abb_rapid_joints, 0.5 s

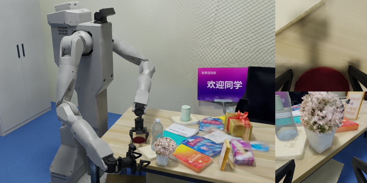R joints -4 -30 -8 53 -23 22 72, 563 -437 77, 63 77 -14, 77 -63 1, 89. L joints 57 12 -105 -79 73 52 -13, 434 -165 13, 7 -20 -98, -94 -34 0, 84. Camera 972 -1649 948, -33 88 -34, 94 35 0
T_ROB_R: MoveAbsJ [-4.4,-29.7,-7.8,53.3,-22.8,22.0,72.1], vmax, fine, tool0;
T_ROB_R: g_MoveTo 89.0;
T_ROB_L: MoveAbsJ [56.8,11.7,-105.0,-79.5,72.7,52.4,-13.4], vmax, fine, tool0;
T_ROB_L: g_MoveTo 84.1;

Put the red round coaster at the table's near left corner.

T_ROB_R: g_MoveTo 90.0;
T_ROB_L: MoveAbsJ [55.2,13.9,-104.5,-80.9,71.0,52.1,-13.2], vmax, fine, tool0;
T_ROB_L: g_MoveTo 83.4;
